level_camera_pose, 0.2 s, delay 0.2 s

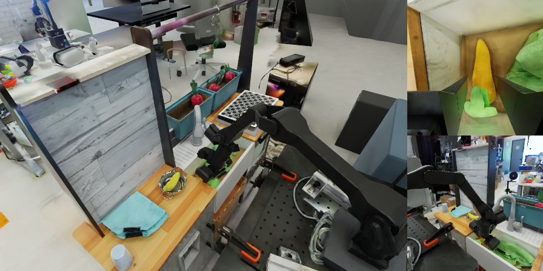R 18 725 564, -38 92 -13, 57 34 75, 40. Camera 676, 0 65 76, 100 0 0
R505681391462592487557534575040

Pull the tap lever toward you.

R510667402447582522553512584041
